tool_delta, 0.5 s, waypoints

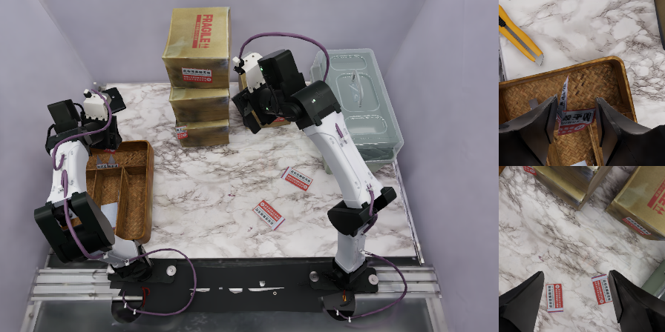R 20 641 484, -48 68 56, 72 -6 69, 69. L -427 817 522, 11 68 73, 99 0 -14, 40. Camera 982, 1 89 46, 100 -1 0

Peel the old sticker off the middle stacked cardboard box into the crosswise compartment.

R418472511502464498501 L492503503496497501490
